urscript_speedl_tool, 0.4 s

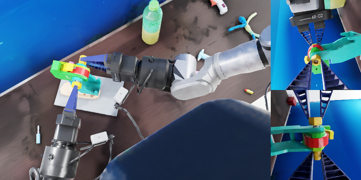R -144 678 290, -100 0 10, 0 -100 0, 20. L -162 679 206, 19 0 98, -16 99 3, 23. Camera 878, 0 96 29, 100 0 0

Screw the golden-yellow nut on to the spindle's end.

speedl(in_tool([-0.001, 0.000, -0.001, 0.00, 0.00, 0.00]), a=5) # right
rq_move(255) # right
speedl(in_tool([-0.001, 0.002, 0.004, 0.00, -0.01, 1.31]), a=5) # left
rq_move(255) # left
